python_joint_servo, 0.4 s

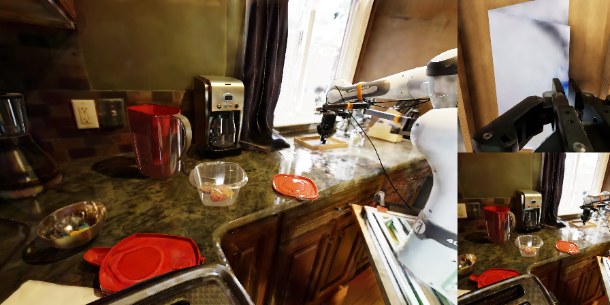R joints 64 -67 -112 -77 -62 107 -86, 705 206 30, 1 1 -100, -79 -62 -2, 9. Camera -504 375 362, 88 31 -37, 34 -94 4
arm.servo_j([1.121, -1.173, -1.954, -1.340, -1.078, 1.864, -1.496])
arm.gripper.move(0.009)

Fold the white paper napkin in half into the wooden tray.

arm.servo_j([1.123, -1.172, -1.957, -1.336, -1.078, 1.864, -1.496])
arm.gripper.move(0.035)
